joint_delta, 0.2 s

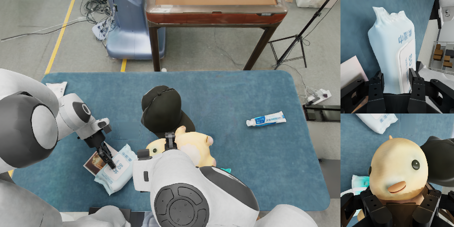R joints 54 -50 1 -167 -22 132 -76, 242 3 301, 40 7 -91, 91 11 41, 73. L joints 6 21 11 -143 -20 108 42, 239 261 49, -66 -49 -58, -47 -34 82, 40. Camera 130 -7 862, 40 3 -92, 4 -100 -1

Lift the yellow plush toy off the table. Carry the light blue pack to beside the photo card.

R531533488508497541451461 L499504499499498509502461
